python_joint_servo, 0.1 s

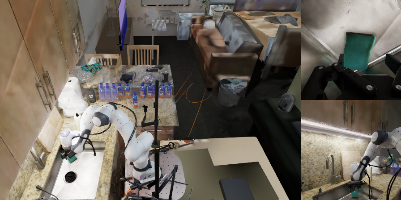R joints -41 43 18 -109 -41 157 52, 604 -249 66, 14 -14 -98, 69 73 -1, 79. Camera 17 964 1626, -7 -77 -63, -100 10 0
arm.servo_j([-0.710, 0.747, 0.307, -1.907, -0.707, 2.747, 0.908])
arm.gripper.move(0.079)

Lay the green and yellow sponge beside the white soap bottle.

arm.servo_j([-0.680, 0.796, 0.268, -1.868, -0.713, 2.762, 0.996])
